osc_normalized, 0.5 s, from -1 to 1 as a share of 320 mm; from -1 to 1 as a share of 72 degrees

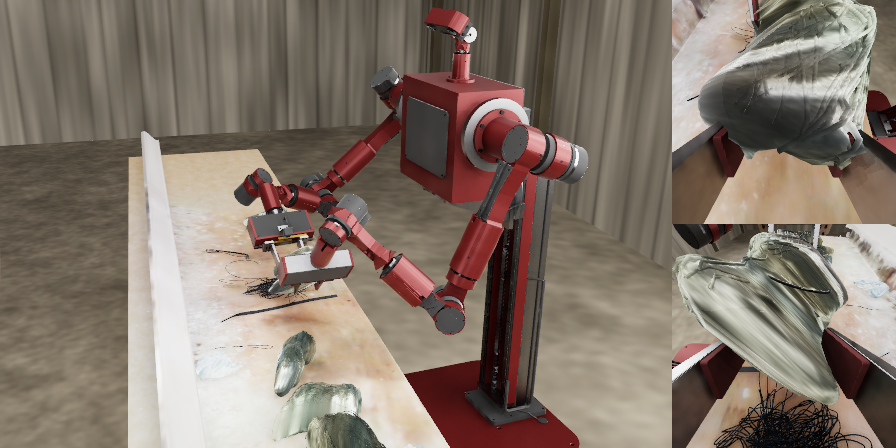R 451 -5 111, -4 83 -56, 100 4 0, 63. L 456 125 106, -2 -70 -71, -100 3 -1, 46. Camera 942 1678 855, -32 -88 -34, -94 34 0

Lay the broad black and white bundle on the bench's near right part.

[0.000, 0.001, -0.001, 0.000, 0.000, 0.000, 0.54, 0.000, 0.000, 0.000, 0.000, 0.000, 0.000, -0.58]
